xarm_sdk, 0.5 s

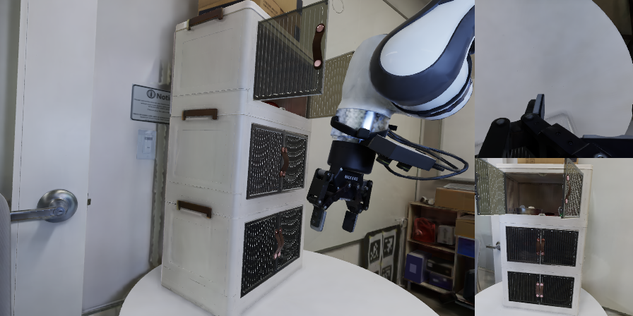R 438 156 308, 12 11 -99, 3 99 12, 88. Camera 154 571 440, 82 -57 -2, -57 -82 6
arm.set_servo_cartesian([438.4, 155.9, 307.7, 173.3, 6.5, 177.5])
arm.set_gripper_position(844)

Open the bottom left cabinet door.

arm.set_servo_cartesian([491.2, 93.0, 261.8, 175.6, 16.9, 181.2])
